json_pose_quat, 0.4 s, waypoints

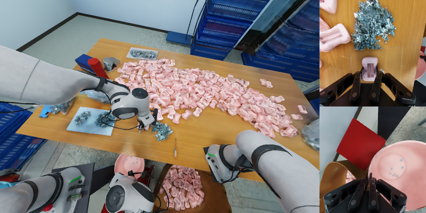R -71 115 -81, -9 -2 -100, 97 21 -9, 7. L 272 29 21, -14 4 -99, -95 27 14, 42. Camera 81 -13 699, 44 -14 -89, -14 -99 8
{"right": {"position": [-0.071, 0.115, -0.081], "rotation": [0.029, -0.629, -0.776, 0.035], "gripper": 0.007}, "left": {"position": [0.272, 0.029, 0.021], "rotation": [0.042, 0.599, -0.797, -0.058], "gripper": 0.042}}

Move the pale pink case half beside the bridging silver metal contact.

{"right": {"position": [-0.071, 0.118, -0.082], "rotation": [0.028, -0.628, -0.777, 0.034], "gripper": 0.000}, "left": {"position": [0.275, 0.030, 0.024], "rotation": [0.034, 0.599, -0.798, -0.055], "gripper": 0.003}}
